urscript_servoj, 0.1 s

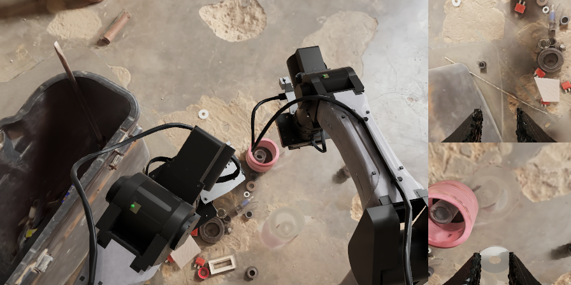R joints 0 108 87 -69 0 -1, 351 -232 109, 0 0 -100, -1 -100 0, 24. L joints -45 94 102 -82 -9 25, 263 10 259, 31 -8 -95, -89 -38 -26, 28. Camera 130 -11 877, 31 -6 -95, -20 -98 0
servoj([-0.0058, 1.8781, 1.5156, -1.2008, 0.0003, -0.0094]) # right
rq_move(191) # right
servoj([-0.7796, 1.6469, 1.7887, -1.4248, -0.1576, 0.4309]) # left
rq_move(178) # left

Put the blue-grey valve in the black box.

servoj([-0.1008, 1.8284, 1.4138, -1.1571, 0.0000, -0.0131]) # right
rq_move(219) # right
servoj([-0.8217, 1.7753, 1.8142, -1.4028, -0.1152, 0.3385]) # left
